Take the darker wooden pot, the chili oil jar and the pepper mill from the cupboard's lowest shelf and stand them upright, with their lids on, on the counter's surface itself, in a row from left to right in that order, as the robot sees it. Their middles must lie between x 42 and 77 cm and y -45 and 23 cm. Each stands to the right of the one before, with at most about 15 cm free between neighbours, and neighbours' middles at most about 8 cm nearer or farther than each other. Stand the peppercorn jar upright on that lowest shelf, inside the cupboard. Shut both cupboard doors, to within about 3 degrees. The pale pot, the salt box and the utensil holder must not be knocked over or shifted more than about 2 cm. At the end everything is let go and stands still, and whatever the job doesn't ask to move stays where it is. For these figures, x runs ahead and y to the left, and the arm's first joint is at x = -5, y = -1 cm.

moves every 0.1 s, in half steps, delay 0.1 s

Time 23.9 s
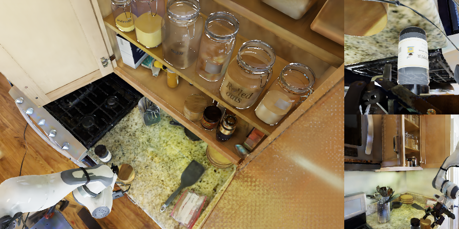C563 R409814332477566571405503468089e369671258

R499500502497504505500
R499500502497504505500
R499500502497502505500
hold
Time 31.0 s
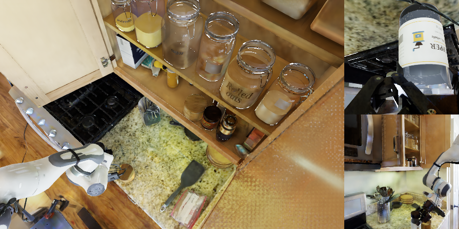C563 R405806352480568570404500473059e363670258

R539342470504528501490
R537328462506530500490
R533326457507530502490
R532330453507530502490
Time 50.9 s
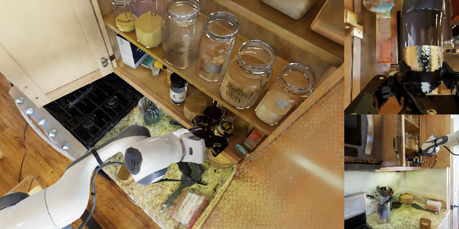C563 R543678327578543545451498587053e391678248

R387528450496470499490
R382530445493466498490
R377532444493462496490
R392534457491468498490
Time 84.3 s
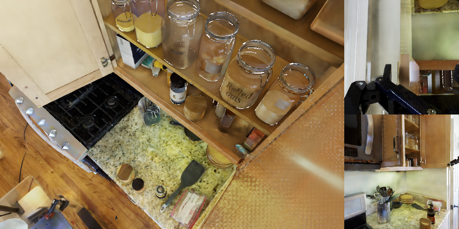C563 R510711244567548557435500576088e351663229

R470502548
R449502554502502499500
R434502561502500499500
R420504567502498499500
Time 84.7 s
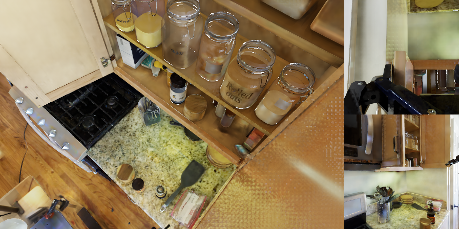C563 R506711250565548559433500575089e348663230

R435504554
R433506557501500498500
R432506561501500498500
R427508571501498498500
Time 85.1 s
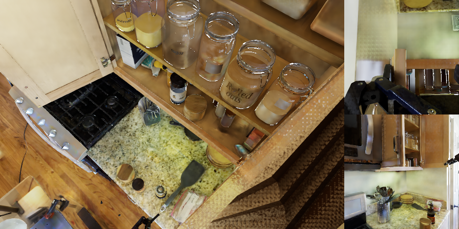C563 R497711259563548561431500572089e340664230

R442508557
R443506562501500498500
R445506568501500498500
R441506578501498498500
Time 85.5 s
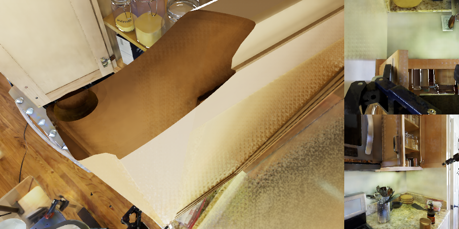C563 R490711268561548563428500569089e334665231

R451506562
R453506568502500499500
R456506571502500499500
R455506580501500498500e469508488
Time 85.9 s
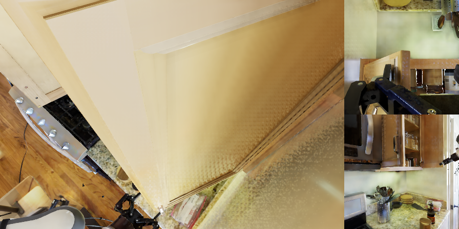C563 R483711278558548566425500566089e330666231

R464506563e476506488
R466504568501500498500
R469504572502500499500
R468506582502498499500
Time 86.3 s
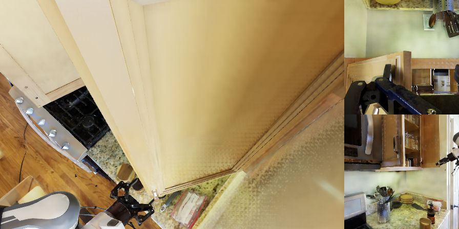C563 R479711289556548568423500564089e328666230

R475506566
R481506570501500498500
R486504575501500498500
R490504586501500498500
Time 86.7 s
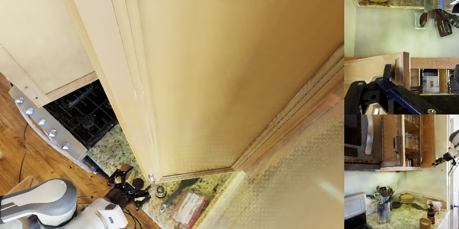C563 R475711300554548570421500561089e328666230

R495506570
R504506578502500499500
R512504584502500499500
R517504595502498501500
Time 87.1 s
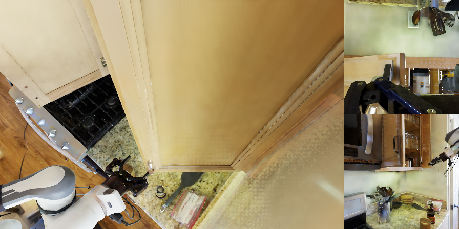C563 R472711310552548571419501558089e330666231

R519504578
R524504583
R529504585504502499500
R531504597
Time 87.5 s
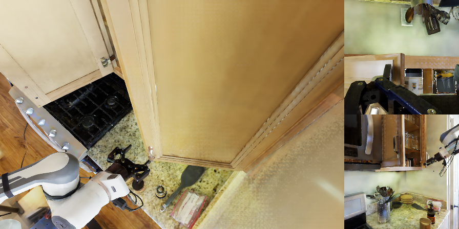C563 R473711321549548572417501556089e335665234

R527504580
R534506582
R539504584502506501500
R545504595502506501500
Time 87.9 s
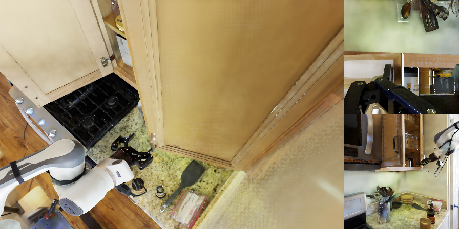C563 R475711333549548573417500555089e343664237

R539506576
R546506580
R551506581
R554506586
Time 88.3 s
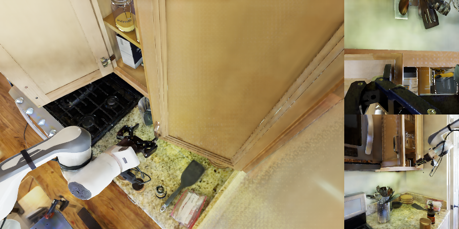C563 R479711343549548573417500556089e351664240

R546506572
R547506568
R545506560
R541504555503504497500
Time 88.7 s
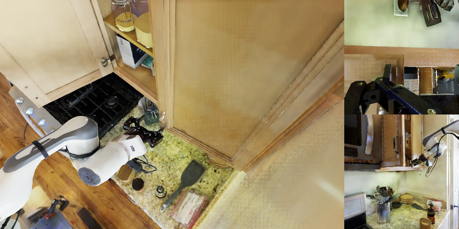C563 R484711352549549573417500556089e360665244

R532504547503504497500
R529504542504504499500
R527504536
R524502533
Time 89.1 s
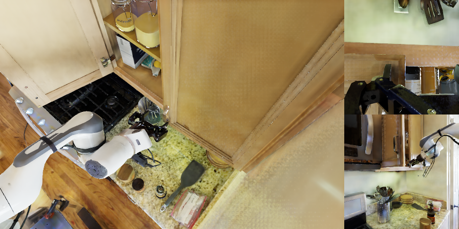C563 R488711357549548573417500555089e365666246

R524502531502506499500
R517502524501506498500
R517504524
R517504524
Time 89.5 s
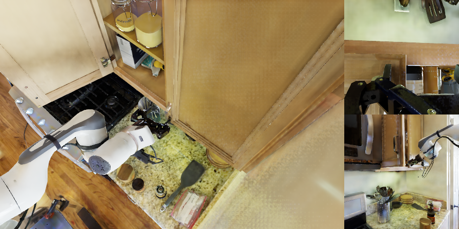C563 R490711359549548572417500556089e368667247

R518504526
R515504523
R514504519
R511504516
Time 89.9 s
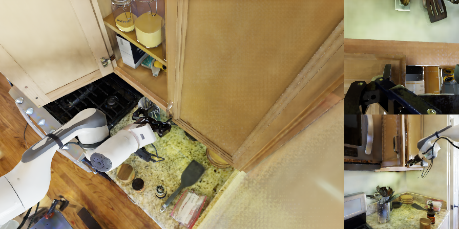C563 R491711361549548572417501556089e370668247

R508502512
R507502510
R507502510
R505504511
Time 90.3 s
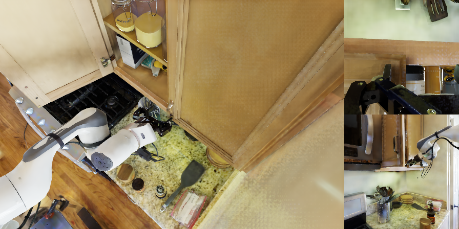C563 R491711361550548572418500557089e371668248

R504504507
R504504505
R504504505
R504504505
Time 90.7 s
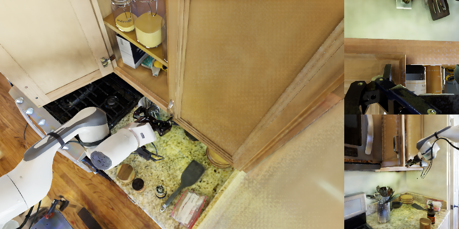C563 R492711361551547572419500558089e370668248

R504504505
R504504505
R504504505
R504504505
R504504505
R504504505
R504504505
R485504486
R467504466
R442504450500496500500
R418502434
R398500423497494497500
R381500428495490497500
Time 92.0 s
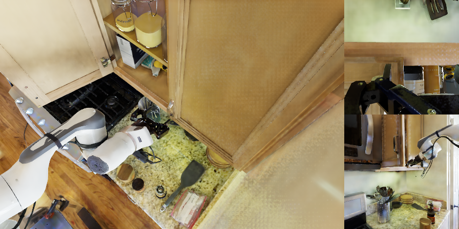C563 R487711358551546573419498558089e365667246

R372504433495488497500
R369506438494486500500
R398508449496490499500
R399510453496488499500
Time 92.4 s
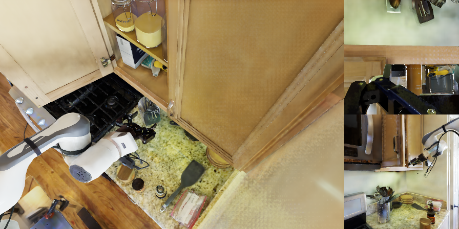C563 R473710353548546575416498555089e352664242

R393510456496488499500
R386512458498486499500
R405508461498490499500
R402506458497488497500
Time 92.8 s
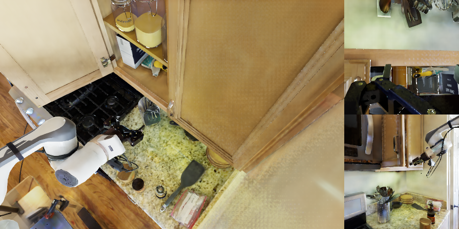C563 R461711351545547576414499551089e342664238

R398506457498488499500
R388508458499488498500
R407508460499490498500
R402508458499490498500
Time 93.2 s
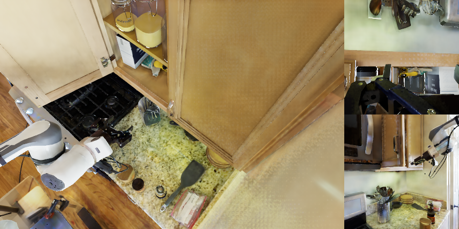C563 R449711350542547578412500548089e333665234

R400508456500488500500
R390508457500488500500
R411508459502492501500
R407508459502492501500
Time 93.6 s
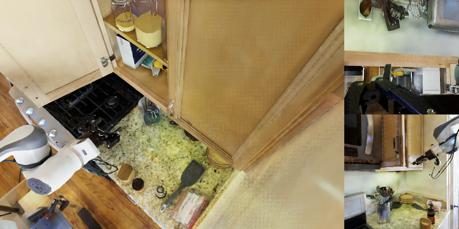C563 R437710348538547579410501543089e324668229

R400510458502492501500
R392510457501490504500
R411510459501492504500
R409510460501492502500
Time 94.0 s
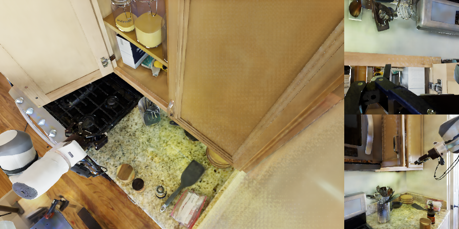C563 R425710347535547581408500539089e315671223

R405512461501492502500
R396514464500492500500
R417514464498494501500
R413516467498494501500e436556444
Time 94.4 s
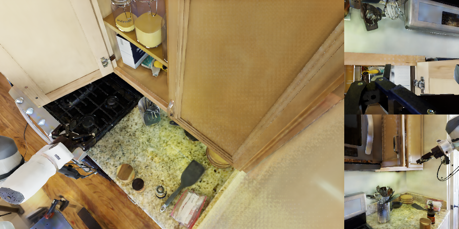C563 R413709346531546583406500535089e308676216

R411518472e436558446
R400520477498494501500
R420520477
R422520481
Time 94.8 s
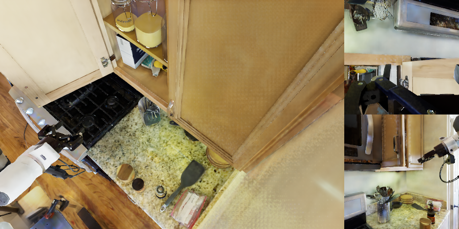C563 R401709346528546585405499532089e303681210

R421520486498498499500
R410522491
R432520487
R433520490496500499500
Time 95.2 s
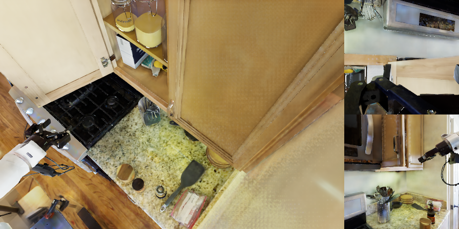C563 R388709348525546585404499529089e299686206

R434520496
R423520506
R442520500
R443516506
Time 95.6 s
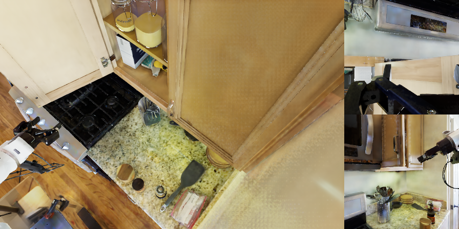C563 R377710351524547585404499528089e296690204

R451512510
R452510514
R458508514
R476506509
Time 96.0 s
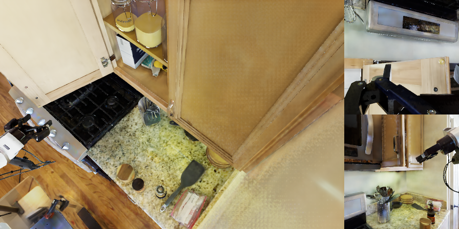C563 R367711355523547585404498527089e293692203

R485506506501506496500
R493506504501506496500
R496508501499506496500
R498508501499506496500
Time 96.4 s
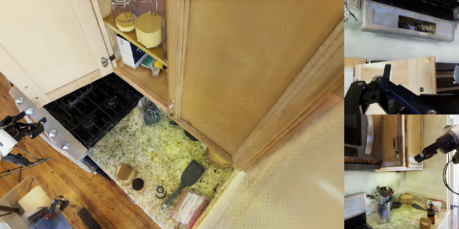C563 R363711357523547585404499527089e292693203

R500508500499506496500
R502508501499506496500
R504508501499508496500
R508506500499508496500
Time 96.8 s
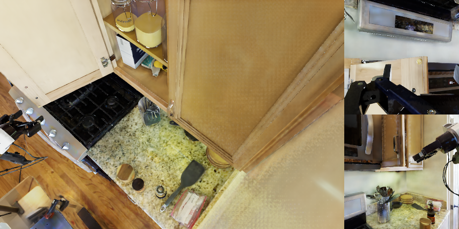C563 R359711359522547585403498526089e292694203

R513506496499508496500
R519506494499508496500
R523508493499508496500
R524508491499508496500
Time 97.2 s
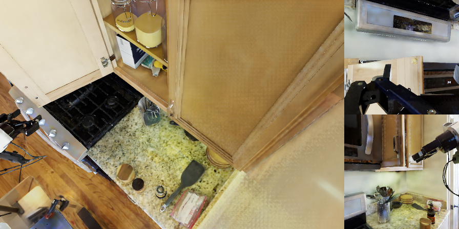C563 R358711359522547585403498526089e291694204

R524508491499508496500
R524508491499508496500
R522508491499508496500
R514508492499506496500
R506506492
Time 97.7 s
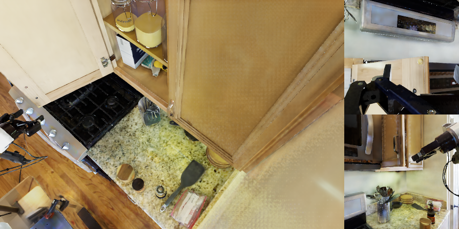C563 R361711359526547584404500529089e290695205

R500504492
R498504494
R497504497
R496504499
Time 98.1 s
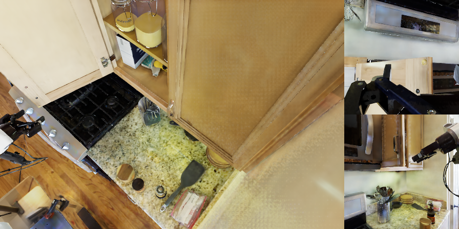C563 R362711358527547584405501530089e288697206

R496502499
R496500501
hold
hold
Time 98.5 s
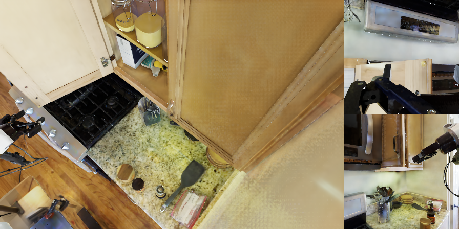C563 R362712358527547584405501530089e288697206

hold
R501498516
R506498534
R512498561
R517498587
R524496595
R528494596
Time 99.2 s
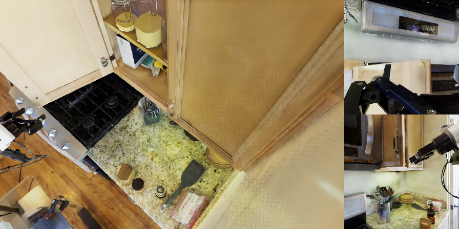C563 R362713364526548584405499530089e289694211

R526492582
R523490570
R523488552503496497500
R526488538503496497500
